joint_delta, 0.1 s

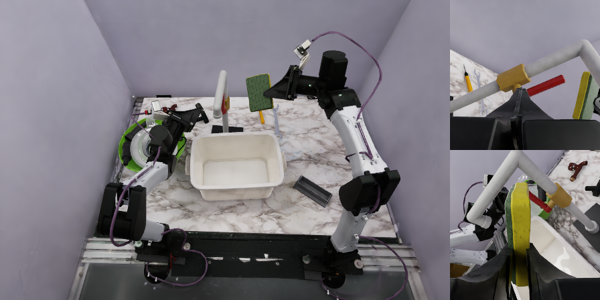R joints 15 109 118 -26 -56 30, 423 -36 400, 30 94 -15, 65 -32 -69, 13. L joints -4 80 39 53 13 -68, 420 208 298, 94 -29 18, -28 -35 89, 0. Camera -162 30 974, 53 8 -85, 10 -99 -3

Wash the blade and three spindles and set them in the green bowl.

R532556600531567618487 L470556569535512474500
